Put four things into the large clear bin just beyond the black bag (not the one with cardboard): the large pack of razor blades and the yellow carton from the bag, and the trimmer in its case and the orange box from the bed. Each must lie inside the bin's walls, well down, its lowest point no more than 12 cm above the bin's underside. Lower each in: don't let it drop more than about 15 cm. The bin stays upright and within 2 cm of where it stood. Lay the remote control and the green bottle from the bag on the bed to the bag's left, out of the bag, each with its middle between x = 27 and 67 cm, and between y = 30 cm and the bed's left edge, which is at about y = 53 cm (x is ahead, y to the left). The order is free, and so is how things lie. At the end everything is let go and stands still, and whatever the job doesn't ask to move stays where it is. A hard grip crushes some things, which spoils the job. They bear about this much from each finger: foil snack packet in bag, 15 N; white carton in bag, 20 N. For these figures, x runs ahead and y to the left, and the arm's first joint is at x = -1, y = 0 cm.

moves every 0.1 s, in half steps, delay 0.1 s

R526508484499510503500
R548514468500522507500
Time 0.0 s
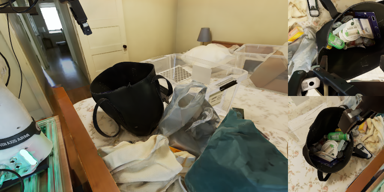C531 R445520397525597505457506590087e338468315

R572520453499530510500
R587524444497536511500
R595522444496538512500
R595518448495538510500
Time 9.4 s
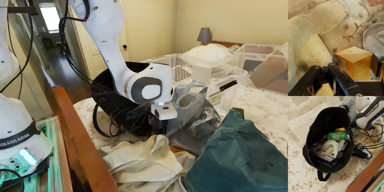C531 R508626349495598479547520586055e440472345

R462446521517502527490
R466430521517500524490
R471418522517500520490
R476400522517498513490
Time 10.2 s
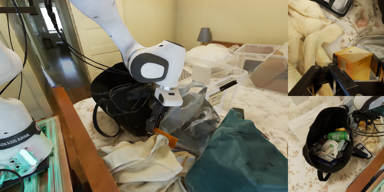C531 R504606355479598494547515587055e429463340

R484336505510498496490
R486326504510498494490
R489322505509496492490
R494322506508496490490
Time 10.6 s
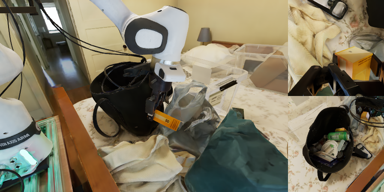C531 R504584356482598498547510588055e416456340

R498324508506494491490
R509330523508492490490
R519336535508490490490
R540364560508490490490
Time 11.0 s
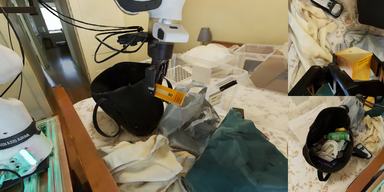C531 R506559357488599500546505589055e403452341

R555390581508490490490
R561428591506490491490
R562458593506492494490
R563480590505494497490
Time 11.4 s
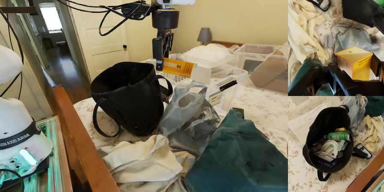C531 R514542367496600503541499591055e401451342

R564494588503496498490
R567498586
R570500583501498497490
R572500582500498496490
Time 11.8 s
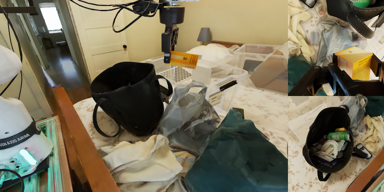C531 R522541380498600505538496592055e409454344

R572502582501498494490
R572502582501498494490
R573502584500498493490
R577502586500498493490
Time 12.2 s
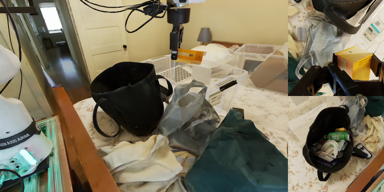C531 R530541391501600506536495593055e418457346

R577502586502498492490
R578502588502498492490
R577502586502498492490
R577502586502498492490
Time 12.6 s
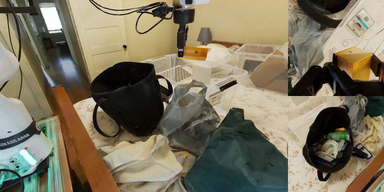C531 R538542402504600506534493594055e426462349

R575502588500498493490
R569502582501498494490
R560502571
R553500559501500497490
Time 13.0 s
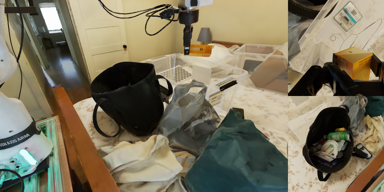C531 R548543415508599508531490594055e435470355

R541498543
R534496533
R527496528499502498490
R525494525
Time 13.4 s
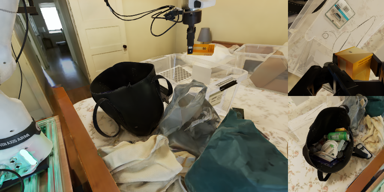C531 R553543421510599509530489595055e441476359

R521496522
R518496522497500499490
R517498520
R517498520
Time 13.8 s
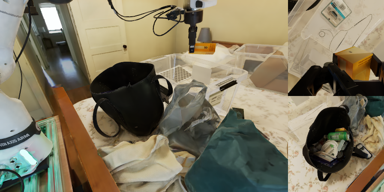C531 R556543424510599509530488595055e443480361

R515498517
R512498512
R509498506
R505498504
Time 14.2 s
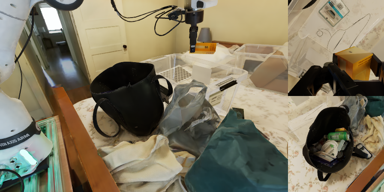C531 R557543426510599509529488595055e445483362

R504496502
R502496503
hold
hold
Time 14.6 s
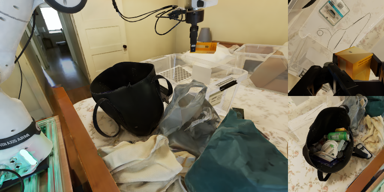C531 R558543427510599508530489595055e446484363

hold
hold
hold
hold
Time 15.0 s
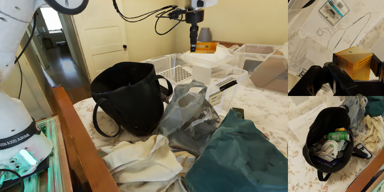C531 R558543427510599508530490595055e446485364

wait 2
R502530499
R507560500
R510586501
R515602502
R518606503
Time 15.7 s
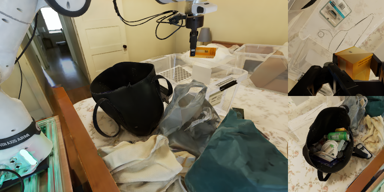C531 R559550427509599507530491595055e447486364

R518604503
R517598504504500495490
R517596504504500495490
R515596502504500495490
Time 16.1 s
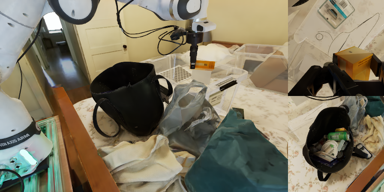C531 R561566427509599507531491595055e450491365

R515596502
R515596502
R517596504
R518596503
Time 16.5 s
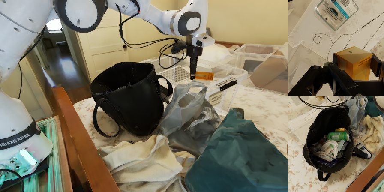C531 R563581427509599508531490595055e452496365

R518596503
R519596505
R520594506
R523594507504498495490
